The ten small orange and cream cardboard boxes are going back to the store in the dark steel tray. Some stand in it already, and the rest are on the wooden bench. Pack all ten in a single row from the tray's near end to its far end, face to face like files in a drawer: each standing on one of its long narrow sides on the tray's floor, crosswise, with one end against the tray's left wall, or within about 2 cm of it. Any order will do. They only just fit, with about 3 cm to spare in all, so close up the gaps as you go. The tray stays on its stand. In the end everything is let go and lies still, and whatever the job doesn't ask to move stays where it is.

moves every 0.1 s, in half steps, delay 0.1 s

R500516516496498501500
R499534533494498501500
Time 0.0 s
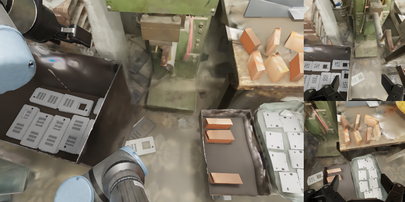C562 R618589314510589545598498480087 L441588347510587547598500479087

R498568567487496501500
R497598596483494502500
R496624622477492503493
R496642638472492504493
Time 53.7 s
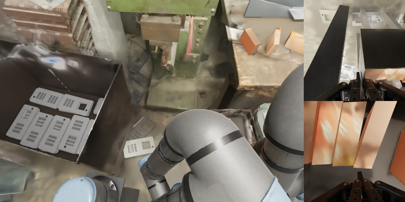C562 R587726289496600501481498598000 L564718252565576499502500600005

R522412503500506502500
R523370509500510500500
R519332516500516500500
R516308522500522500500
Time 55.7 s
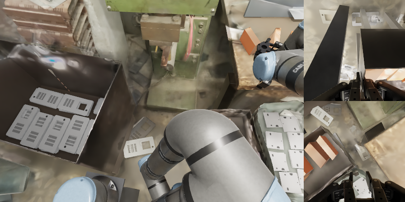C562 R606668361498600502564500577033 L564718252565576499502500600005

R555492717497566497513
R555492717498566500512
R555492717498566500514
R555492717498566500512
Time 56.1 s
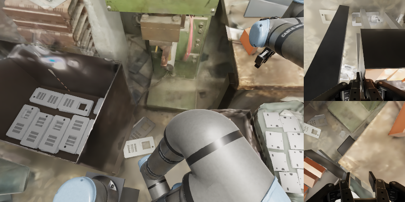C562 R612667388499600501583500556046 L564718252565576499502500600005

R554496710498564500513
R554498704498562498512
R544518663498550498508
R536536625498538498507
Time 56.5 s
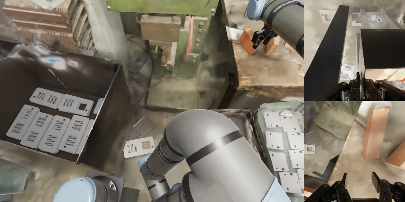C562 R618666414500600501595500533058 L564718252565576499502500600005

R524536577498524500500
R517530545498514500500
R511520523498508500500
R508510510
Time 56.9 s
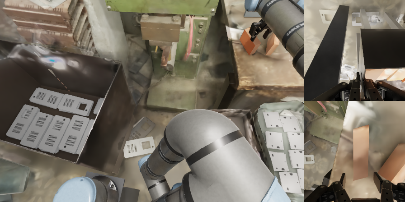C562 R621669426500600500598500521063 L564718252565576499502500600005

R505506503
R504504501
R504502499
hold
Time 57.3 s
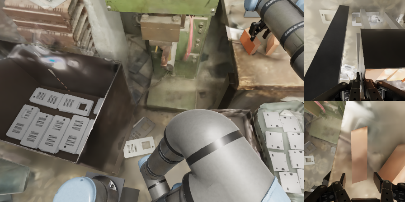C562 R622670427500600500598500519063 L564718252565576499502500600005

hold
hold
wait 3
R498516498
R499530494502502500500
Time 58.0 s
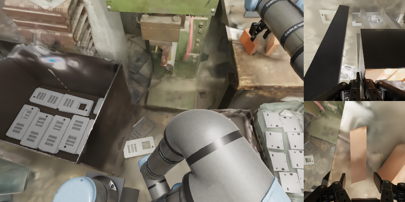C562 R622671426500600499598500519063 L564718252565576499502500600005

R501550496
R501566496
R500570498
R500574500
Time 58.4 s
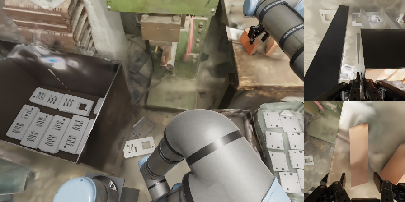C562 R622676426501600500598500519063 L564718252565576499502500600005

R500558500
R500540500
R500522500500500500460
R500510500500500500460
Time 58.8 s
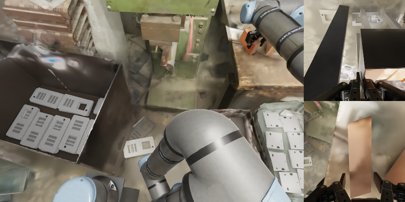C562 R622683426501600500598499518063 L564718252565576499502500600005

R498504500500500500460
R498500502
R498498502500500500460
R500498502500500500464
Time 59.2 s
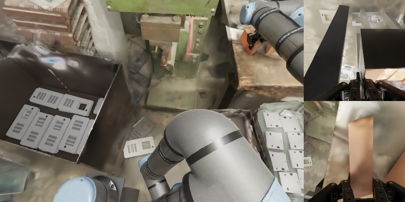C562 R622683426500600500598500518036 L564718252565576499502500600005

R500478500500500500464
R500460500498500500464
R500430502
R499400504
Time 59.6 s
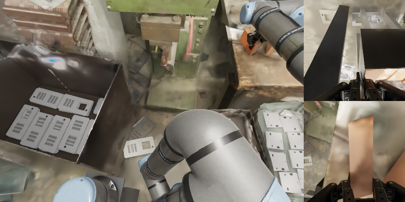C562 R622682425500600499598500518036 L564718252565576499502500600005

R499390504
R499390504
R500414502
R500440502
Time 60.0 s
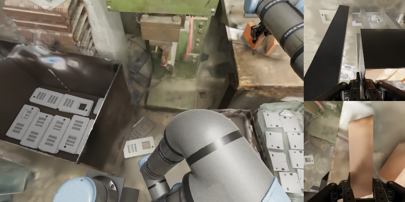C562 R622671425501600499598500518036 L564718252565576499502500600005

R498462502
R500476502
R499484504
R499488504
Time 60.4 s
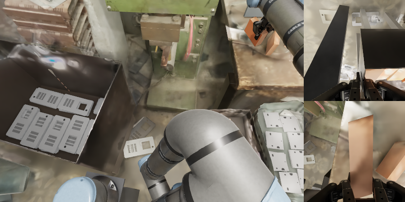C562 R622666425501600499598500518036 L564718252565576499502500600005

R498492502
R498498502
hold
hold
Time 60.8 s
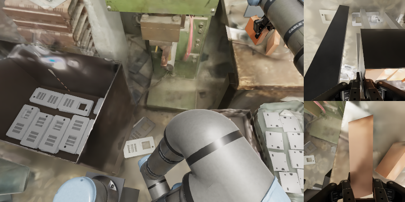C562 R622665426501600499598500518036 L564718252565576499502500600005

R500504500
R500504500
R500504500
R500504498
R500504498
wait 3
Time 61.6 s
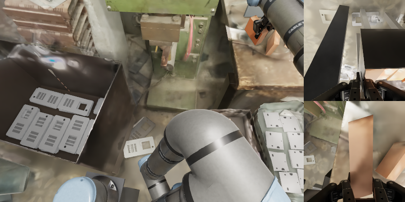C562 R622665426501600499598499518036 L564718252565576499502500600005

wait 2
R496494481502494500490
R491490459502490500490
R480484414502476500490
R472480375502466502490
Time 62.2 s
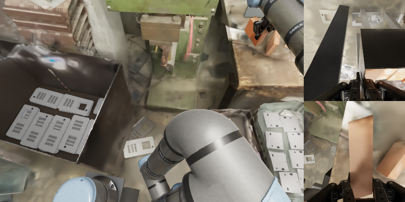C562 R622665423501600500598499520036 L564718252565576499502500600005

R466486337502454502490
R461492311502446502490
R460500297502442502490
R460504289502438502490
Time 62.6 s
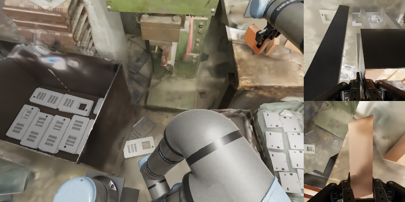C562 R618664406500600500593500537036 L564718252565576499502500600005

R461508285503436503490
R462508283503436503490
R462510283503436503490
R460510282502436502490
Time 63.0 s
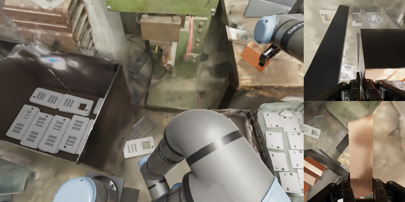C562 R614664381499600501580500560036 L564718252565576499502500600005

R460510282502436502490
R460512282502434502490
R462512283502434502490
R462512283503434503490
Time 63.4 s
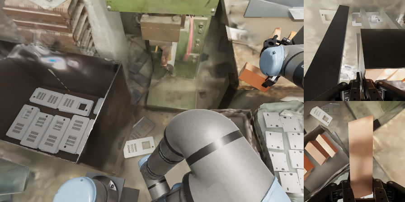C562 R609665354498600501561501579036 L564718252565576499502500600005

R460524289503436503490
R459534294503436503490
R456564316502442500490
R454588336502446500490
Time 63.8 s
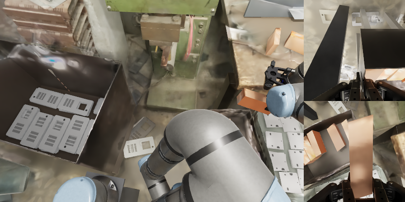C562 R604668329496600501538500592036 L564718252565576499502500600005

R453616369502452500490
R453634396502460500490
R454644418502464502490
R456650431500468502490
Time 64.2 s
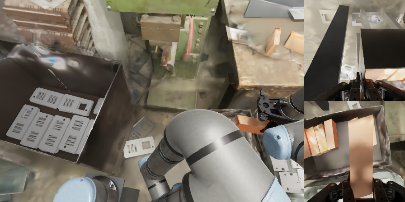C562 R599680312496600502518499598036 L564718252565576499502500600005

R461636444500474502490
R465620453500478500490
R476584468500486500490
R484552478500490500490
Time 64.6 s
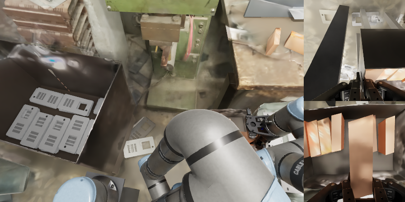C562 R594697305495600501507499600036 L564718252565576499502500600005

R492528488
R497514493
R498506498
R498504498
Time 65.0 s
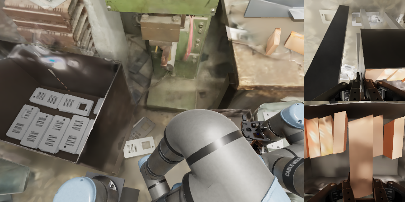C562 R593702303495600501504499600036 L564718252565576499502500600005

hold
hold
hold
hold
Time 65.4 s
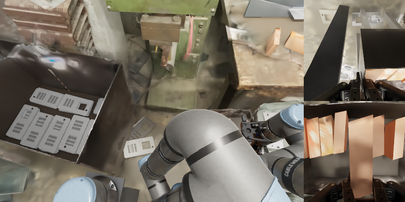C562 R592702303495600501503499600036 L564718252565576499502500600005

hold
R497522503
R494544507
R492570507
R492590507
R493600503
R495604503
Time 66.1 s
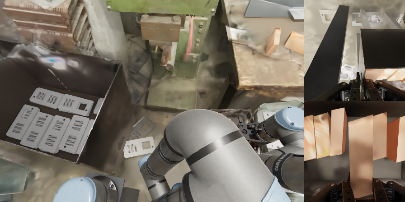C562 R592709304495600501503499600036 L564718252565576499502500600005

R496604501
R496602499
R496586507500506500490
R497568516500510500490
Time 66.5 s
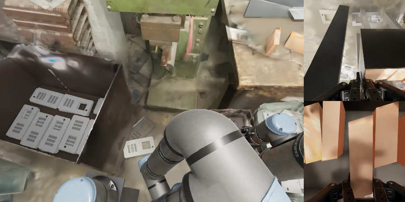C562 R591722304495600501503499600036 L564718252565576499502500600005

R498544520500510500490
R499524524500510500490
R501510525500506500490
R501502523
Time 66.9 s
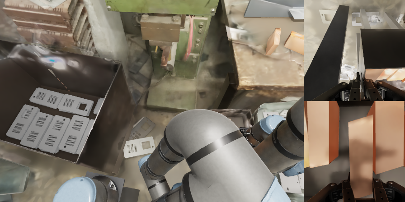C562 R591728306495600501507499600036 L564718252565576499502500600005

R502498521
R502496521
R501494523
R503494525
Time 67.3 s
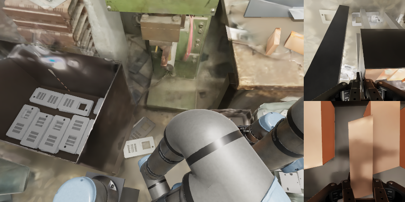C562 R591728308495600501508500600036 L564718252565576499502500600005

R502494529
R503494533
R503494535
R502494537502498500490
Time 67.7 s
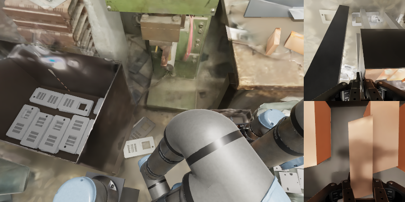C562 R591728311495600500508500600036 L564718252565576499502500600005

R502494537
R502494539
R502496539
R502496539
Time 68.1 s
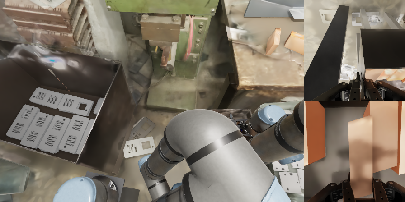C562 R591727315495600501507500600036 L564718252565576499502500600005

R502496539
R502494539500498500490
R502494539
R502494539
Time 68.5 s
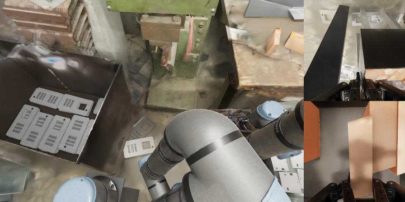C562 R591727319495600501507500600036 L564718252565576499502500600005

R502494539
R502494539502498500490
R501494531
R501494525
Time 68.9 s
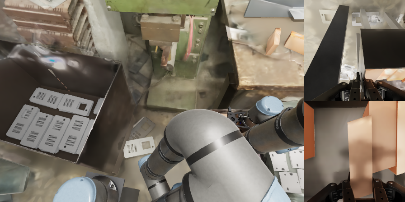C562 R591727323495600500506500600036 L564718252565576499502500600005

R501496515
R500496510
R500496508
R501496506
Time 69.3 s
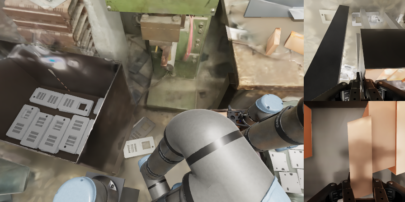C562 R591727325495600500505500600036 L564718252565576499502500600005

R499496506
R499498506
R499498506
R499498506
R499498506
R499498504
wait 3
R501500496500496500490
R500500492500494500490
R500512490500494500490
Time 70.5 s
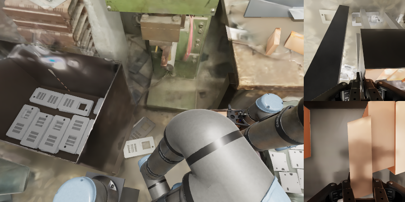C562 R591726326495600501505499600036 L564718252565576499502500600005

R500524490
R500524490498496500517
R500522492498494500517
R514514491498496500517
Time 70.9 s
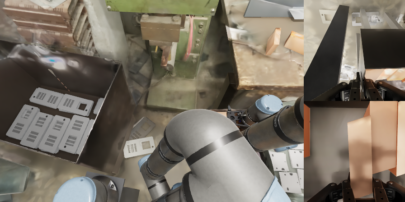C562 R591728326495600502503498600036 L564718252565576499502500600005

R528508494498496500517
R549504492498498500514
R567502492
R574500492
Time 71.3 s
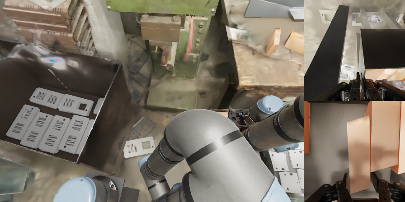C562 R594728326495600502502498600053 L564718252565576499502500600005

R575500492
R558500486
R541500480
R526502475
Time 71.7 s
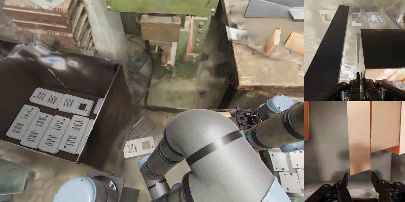C562 R602728325495600502502498600053 L564718252565576499502500600005

R514502472
R507502469498502500485
R501502466498506500485
R498502471498512500465
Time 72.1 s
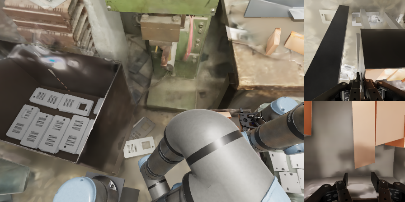C562 R605728323495600502502498600053 L564718252565576499502500600005

R495502478498518502465
R487500485498524502460
R482500490498528502462
R475498491498522502476
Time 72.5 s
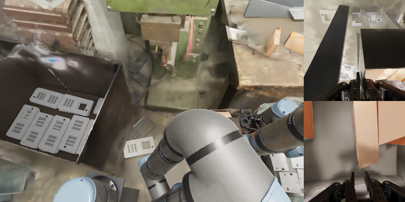C562 R604728321495600502509499600021 L564718252565576499502500600005

R471496492498516500482
R469496493498510500495
R469494493
R469496493
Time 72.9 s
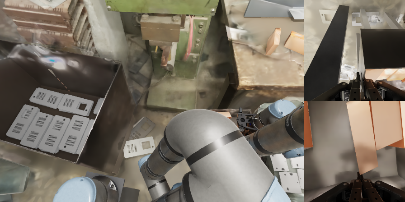C562 R601727321495600502517499599000 L564718252565576499502500600005

R469496493
R469496493
R467496493
R469496493
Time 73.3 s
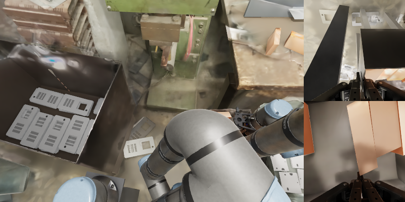C562 R597726321495600502518499598000 L564718252565576499502500600005

R467496493
R467496493
R467496493
R475498492
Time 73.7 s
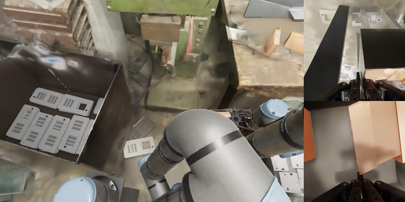C562 R593726321495600502518498598000 L564718252565576499502500600005

R483500492
R492500492
R495502493
R497502493
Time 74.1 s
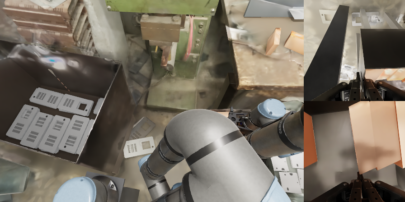C562 R591725321495600502518499598000 L564718252565576499502500600005

R499502494
R499502494
R501502494
R501502496
R501502496
R501502496
R501502496
R501502496
R501502496
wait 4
R513482497
R523462497
R526414502498494500500
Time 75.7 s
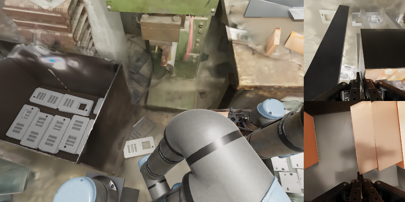C562 R591725320495600502518499598000 L564718252565576499502500600005

R525374508498488500500
R521336515500482500500
R518310520500478500500
R528298533500472500500
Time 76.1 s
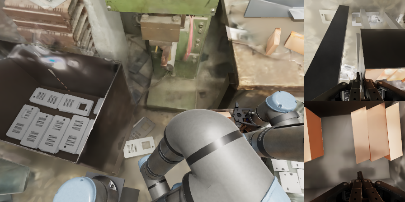C562 R593711321495600501513500599000 L564718252565576499502500600005

R538294541500466498500
R564308561500456498514
R587324578500448498506
R616358599500440498511
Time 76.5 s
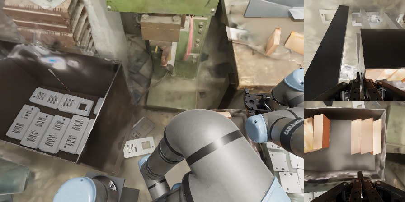C562 R597688327495600501499499600000 L564718252565576499502500600005

R636386616500434498511
R655422626500430498506
R666448632500428498510
R671468636501428496513
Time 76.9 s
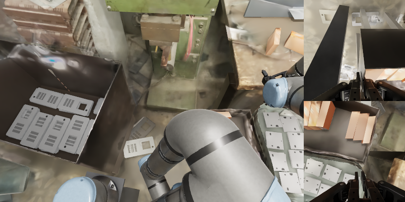C562 R611673341496600500473499596010 L564718252565576499502500600005

R674480638501428496512
R676486639501428496512
R676490639500428498511
R678490639500428498512
